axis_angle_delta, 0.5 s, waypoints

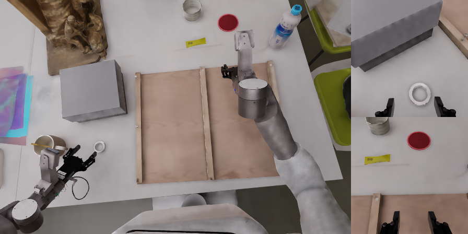R 500 -202 148, 70 -4 -71, -6 -100 -1, 44. L 277 366 73, 70 -34 -63, -46 -89 -2, 63. Camera 157 -32 851, 26 7 -96, -10 -99 -9

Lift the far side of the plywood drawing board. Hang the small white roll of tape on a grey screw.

right position: -4.4 9.9 -7.6; rotation: -0.09 0.98 0.18 1.3; gripper: 4.4
left position: -0.3 -1.3 -1.8; rotation: -0.59 -0.06 0.81 2.5; gripper: 6.4
